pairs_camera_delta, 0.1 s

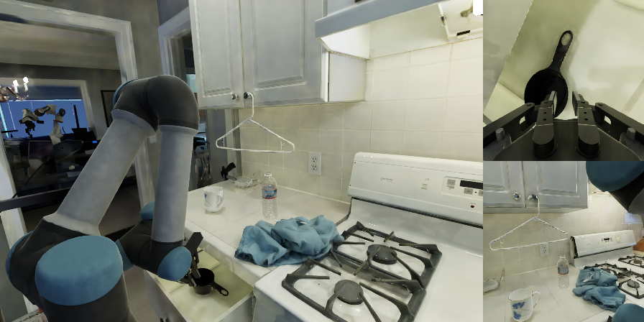R -161 393 796, 33 87 36, -29 46 -84, 25. Camera 443, -6 -98 -21

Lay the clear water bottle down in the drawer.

position x=-5 y=-21 z=-9 rotation rx=-0.1 ry=+0.0 rz=+0.0 grip=+40
